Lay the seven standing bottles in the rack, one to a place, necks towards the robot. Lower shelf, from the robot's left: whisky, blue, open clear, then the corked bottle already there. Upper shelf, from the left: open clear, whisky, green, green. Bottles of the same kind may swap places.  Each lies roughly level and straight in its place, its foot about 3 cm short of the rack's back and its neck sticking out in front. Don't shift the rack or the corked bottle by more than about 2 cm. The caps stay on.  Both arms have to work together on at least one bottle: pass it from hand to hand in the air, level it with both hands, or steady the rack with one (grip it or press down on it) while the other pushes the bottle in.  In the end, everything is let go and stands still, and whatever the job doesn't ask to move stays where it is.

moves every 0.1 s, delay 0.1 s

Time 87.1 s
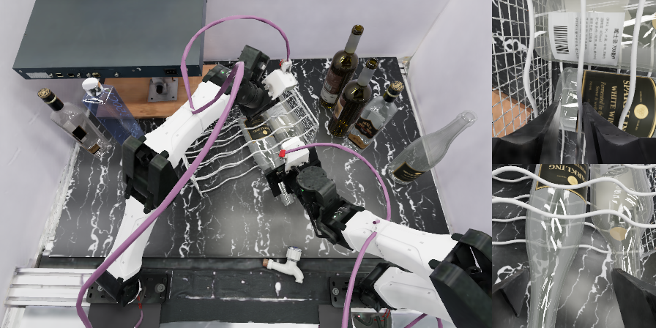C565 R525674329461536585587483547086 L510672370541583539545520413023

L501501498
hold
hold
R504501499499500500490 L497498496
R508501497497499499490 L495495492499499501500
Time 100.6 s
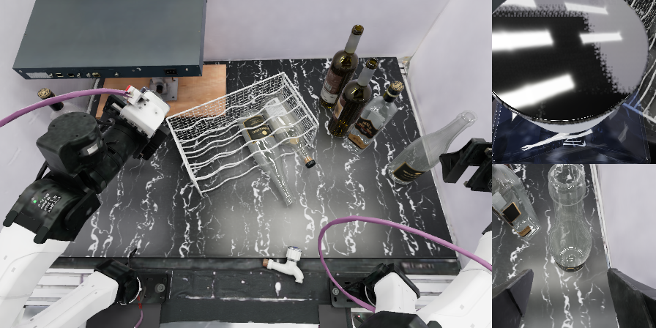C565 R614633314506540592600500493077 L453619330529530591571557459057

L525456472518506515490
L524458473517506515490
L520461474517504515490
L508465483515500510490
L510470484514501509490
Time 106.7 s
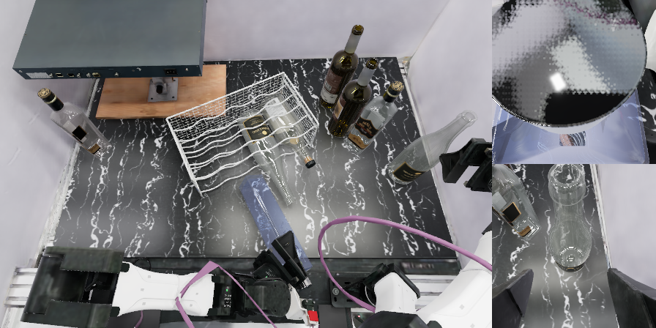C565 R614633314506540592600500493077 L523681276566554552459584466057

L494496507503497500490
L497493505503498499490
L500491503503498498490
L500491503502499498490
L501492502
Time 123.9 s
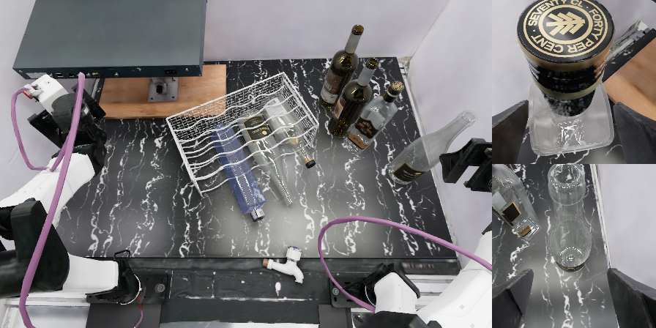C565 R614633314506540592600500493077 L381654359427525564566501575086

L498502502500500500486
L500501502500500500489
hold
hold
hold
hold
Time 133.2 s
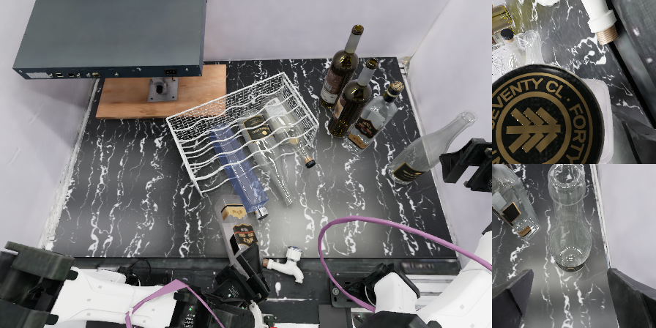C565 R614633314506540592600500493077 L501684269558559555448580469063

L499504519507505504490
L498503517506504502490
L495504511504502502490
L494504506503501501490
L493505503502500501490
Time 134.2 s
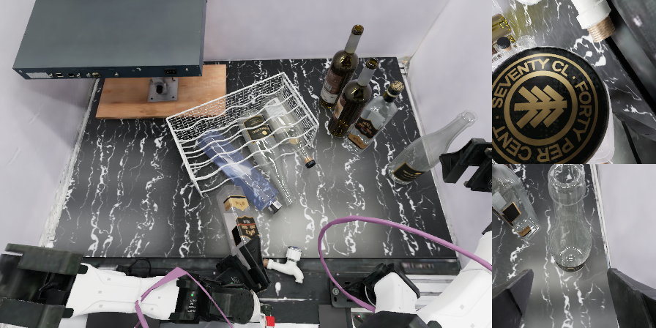C565 R614633314506540592600500493077 L502687274558562553441577475063

L490509502
L489509502
L489509502
L489509502
L490508502
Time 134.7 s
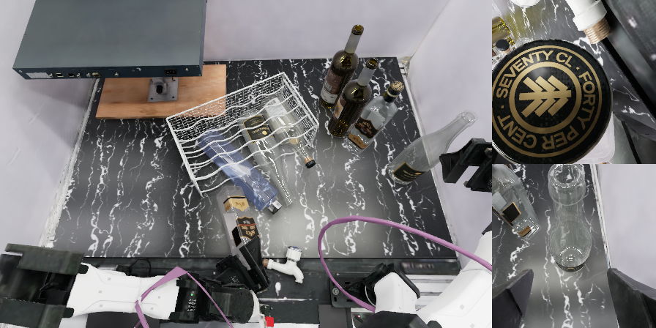C565 R614633314506540592600500493077 L501688274558562552440576475063

L492504502
L496501502
L498499502
L499498502
L499498501
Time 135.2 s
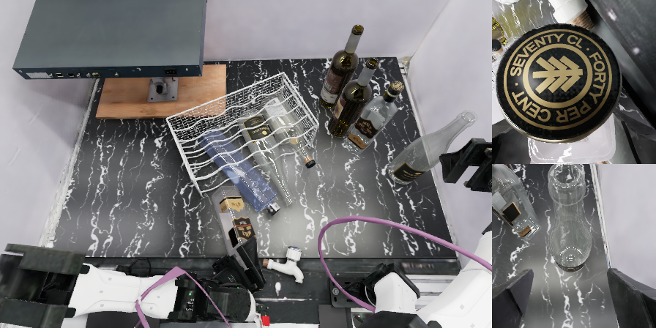C565 R614633314506540592600500493077 L499690275556564552438575475063

L499498501
L500498501
L500498501
hold
hold
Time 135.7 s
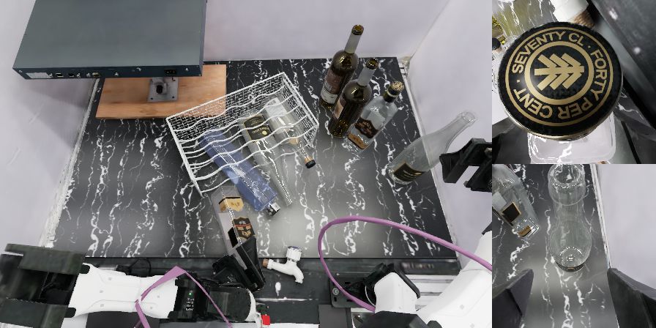C565 R614633314506540592600500493077 L499690275556564553439575474063

hold
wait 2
L497496499501499500490
L493494497501498501490
L489489493502498502490
L487484488503498504490
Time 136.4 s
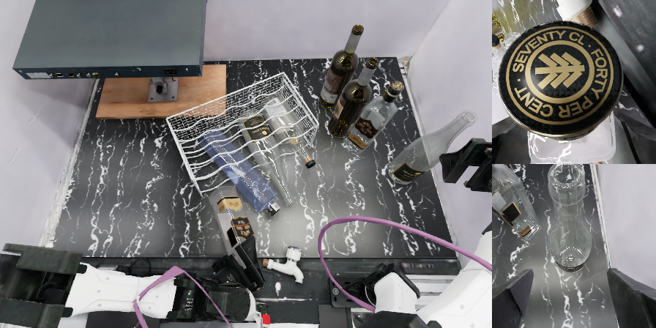C565 R614633314506540592600500493077 L498689275556564553441575472063

L487476483505499504490
L489467481506499504490
R498501500499501499473 L499453485510499500490
R497503500499502498473 L507440491515499497490
R496504500498503497480 L511435497519499495490
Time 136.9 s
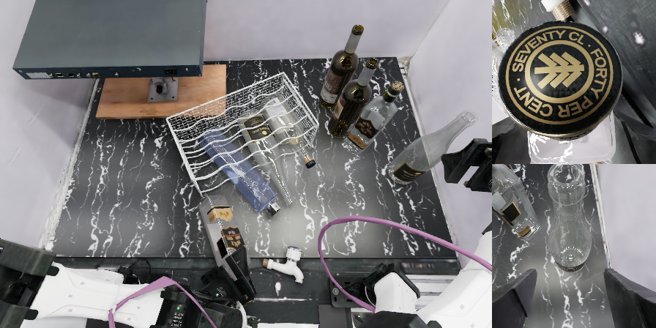C565 R614634314507540591600499493061 L493685267554568550439572468063

R489506500497503496500 L512432503521498494490
R483508500497503494500 L513431507522497494490
R479510500497503493500 L514429509523497493490
R485509498497504494500 L513436508521498494490
R483509498497504493500 L510434512521497493490
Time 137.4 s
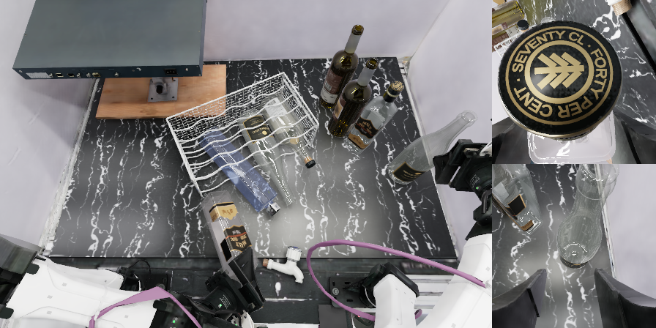C565 R607636314509543590600492494051 L499669266558557558447581474063

R480511499497503492500 L506432517522495492490
R471516499496501491500 L505426521522494491490
R479512498498502492500 L504432519521494492490
R481511496498504491500 L499433527519491489490
R481512496498504491500 L494436533518488488490
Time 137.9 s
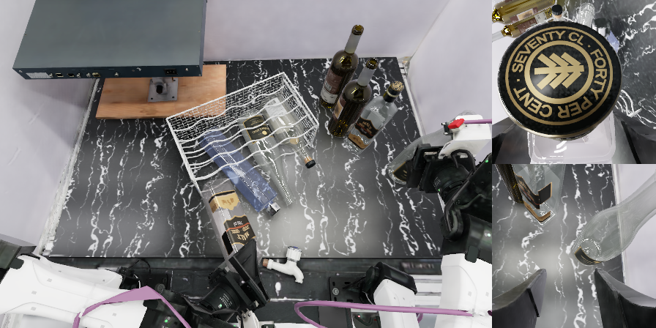C565 R595640314509546588598483499051 L500657269561545565455587481063

R475514496498502491500 L489437537517487487490
R473515495499501490500 L483441541516485486490
R476515493499503490500 L478449542514485487490
R480514494500504490500 L478459539513486489490
R481513493500504490500 L475467538512486491490
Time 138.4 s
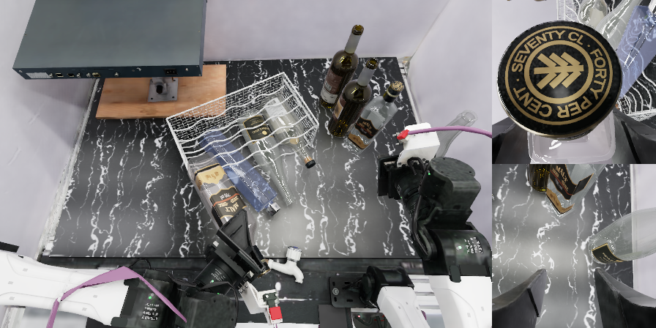C565 R579646313504549587595471511051 L496643284557530577477595480063

R482513493501505490500 L475469537511487491490
R482512492502504491500 L476470535510488490490
R480514491502504491500 L474470535510488489490
R479515490502504490500 L475471534510489488490
R479516490502503490500 L478474532509491488490
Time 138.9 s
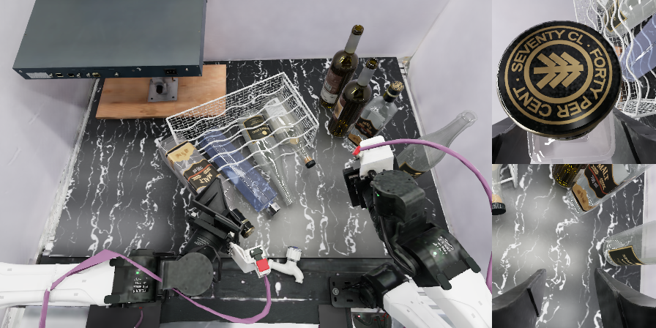C565 R566651310503549587590461519051 L485639299544519588494598482063

R477517488503503489500 L480475530509492488490
R479517487505503490500 L482476528509494488490
R476517486505502489500 L483476527509495488490
R485513489505503491500 L490477521509498490490
R486512489506503492500 L492477518509498491490
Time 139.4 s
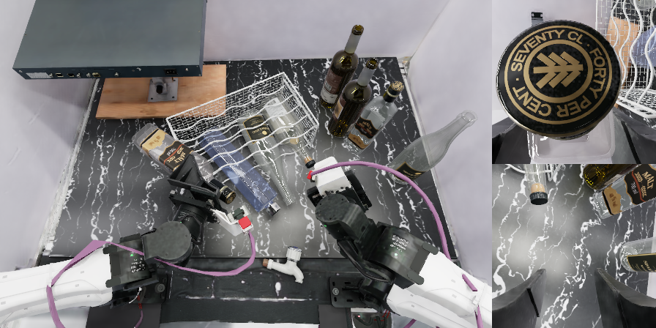C565 R551659305500549587581450529051 L473639312529511595512598485063

R484513487507502491500 L494478517509499492490
R478516484507500489500 L491479519509499492490
R483515486506500490500 L493480516508499494490
R485513487507500490500 L497481512508500495490
R483509487509500492500 L502481508508502496490
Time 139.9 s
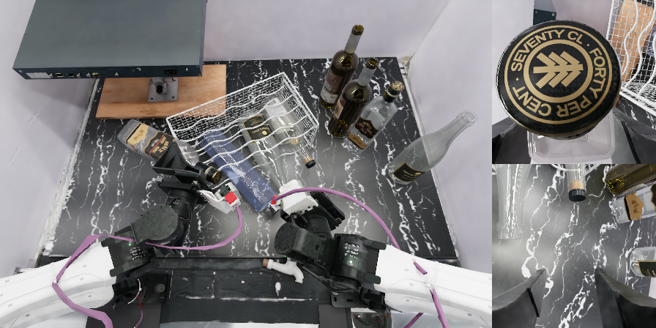C565 R541665300499548588574441534051 L467638318521507598520597489063

R476511484510497490500 L502482507507502497490
R479507487509498492500 L503483507507502498490
R477504489511498494500 L504484505506502500490
R475503490511497495500 L505485503505502501490
R472505489512495493500 L505486502505501502490
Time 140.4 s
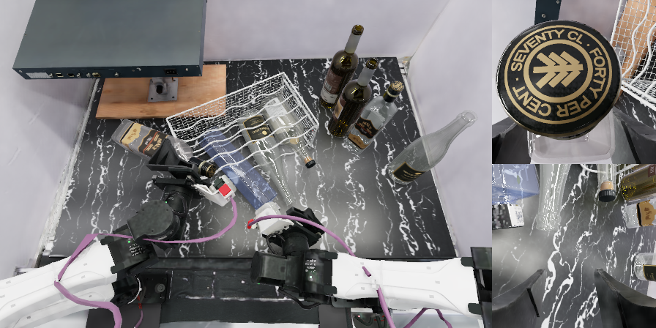C565 R531674293498546589563432537051 L464638320517505598524597491063

R475505490511496494500 L505487501504501503490
R478502494511497496500 L505487501504501503490
R480499497510497497500 L505487501504501503490
R483498499510497497500 L506488501504502503490
R485497500509497498500 L506488501504502503490
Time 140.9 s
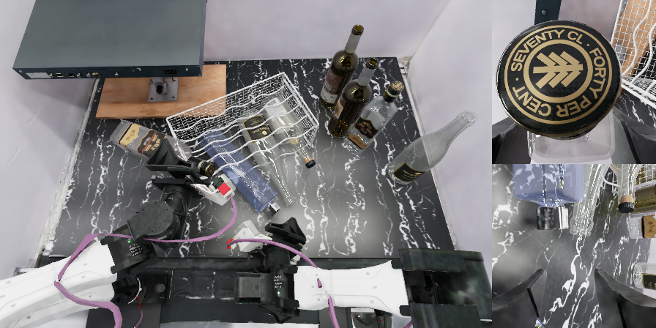C565 R523680289496543590552424539051 L463638320515505599524597492063

R487495501509497498500 L507488502504503504490
R488493501509497497500 L506488502504503504490
R491491501509498497500 L507488502504503504490
R492493502508498497500 L507488501504503504490
R495495504508499497500 L507487501504503504490
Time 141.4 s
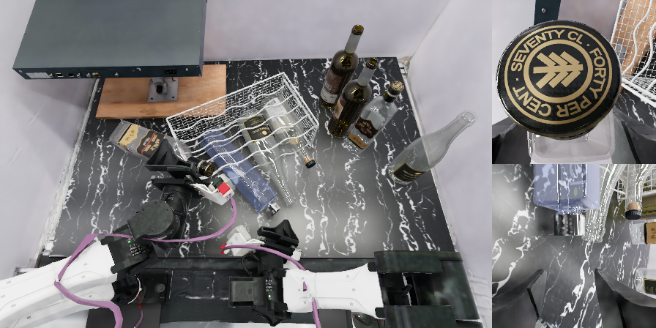C565 R519683288494542590549422539051 L463639320515505599524597492063

R496496505507499497500 L507487501504503504490
R497495505507499497500 L507487501504503504490
R498493504507500498500 L507488501504503503490
R500491504507500498500 L506489501504502502490
R501491504507500498500 L505491501503502501490
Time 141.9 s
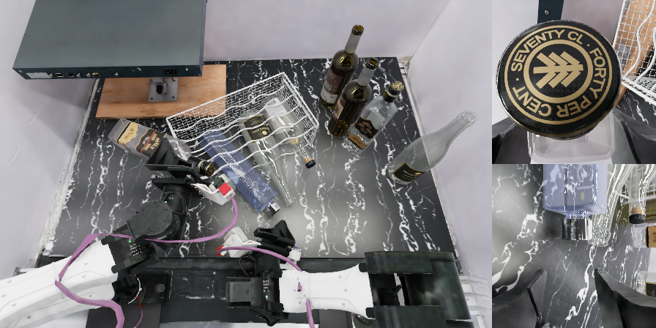C565 R517685288493542590548422540051 L463638321515503599522597493063

R501491504507500498500 L505493500
R501490504507500498500 L504495500
R501491503507500498500 L503497500
R501493503506500498500 L502497500
R501495502504500498500 L501498500
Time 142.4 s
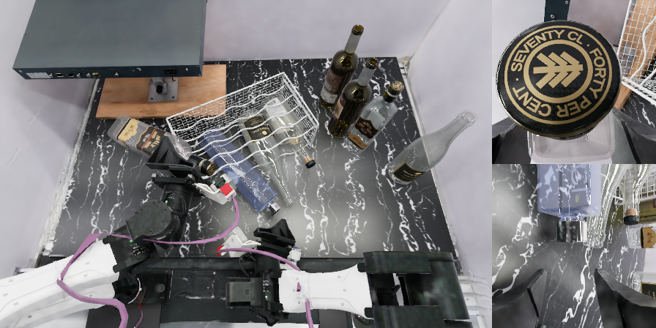C565 R517683289494538592547420536051 L463636321515502599520598495063

R500497500 L501498500
L501498500
L500498500
L500498500
L500498500
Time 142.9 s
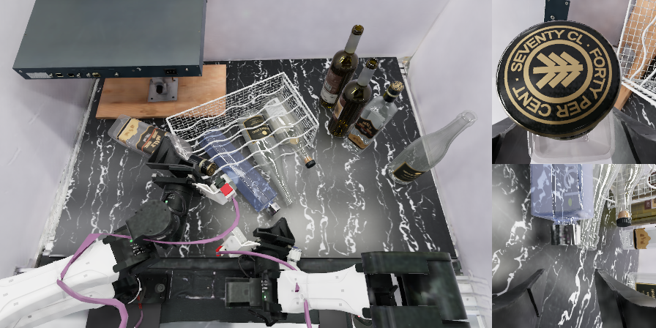C565 R517682290494536593547419534051 L464636321516502599520598495063

hold
hold
hold
hold
hold
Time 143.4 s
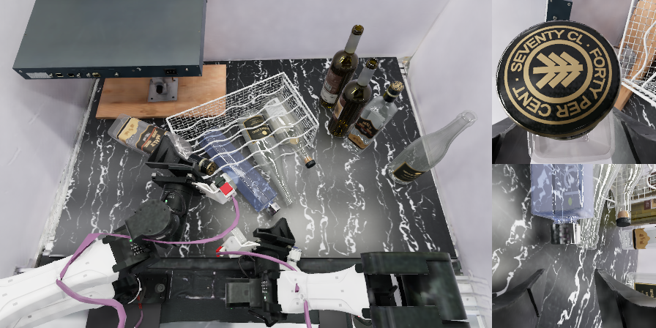C565 R517682289494536593546418534051 L464635321516501599521598496063

R497503501497500502500
R495505502496499503500
R495507506493498506500
R495509509491497509500
R498510514489497512500
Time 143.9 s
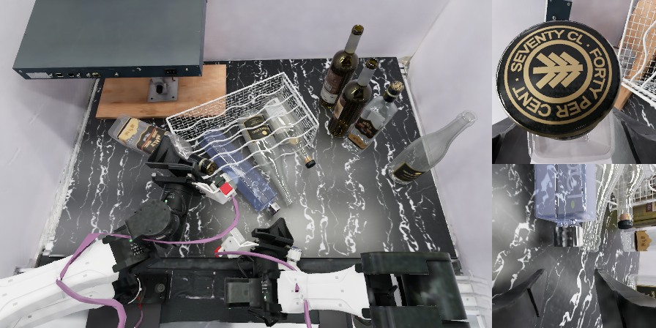C565 R516683290492537592547420536051 L464636321516501599521598495063

R498507518488497515500
R494506519491497513500
R492506519494497510500
R491508517496496507500
R492509516497497505500
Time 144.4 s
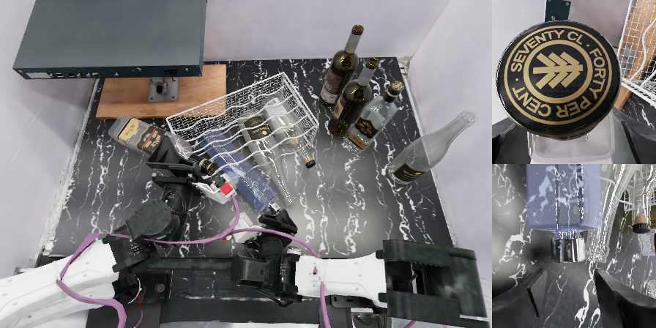C565 R518685296490543590555427541051 L464636321516502599521598495063

R494510515497497504500
R494510514498497503500
R498510512498498502500
R500510510
R500508507498499502494
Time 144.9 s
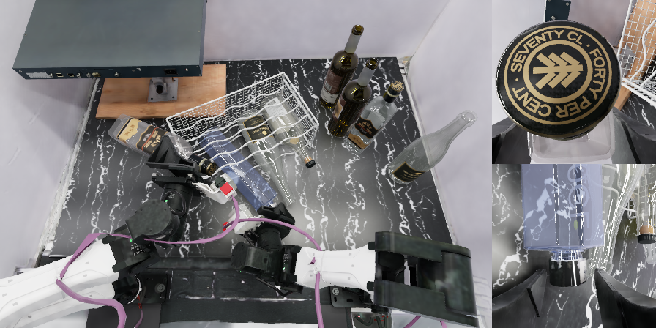C565 R517687302489543590556428541051 L464636321516502599521598495063

R500507504498498502494
R499505502497498501495
R500505502497498501500
R500505502497498501500
R500505502497499501500
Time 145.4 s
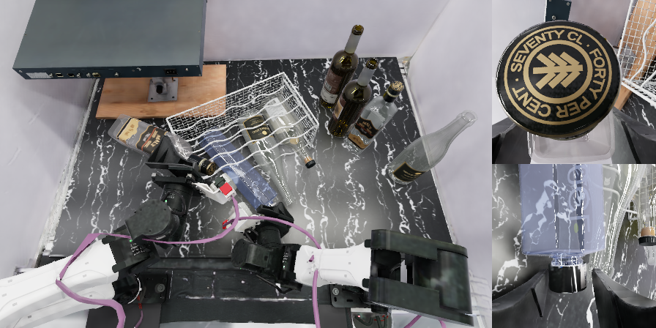C565 R517688303489543590556428541046 L464636321516501599521598495063

R501504501498499501488
R500503500499499501488
R500502500499499501491
hold
hold
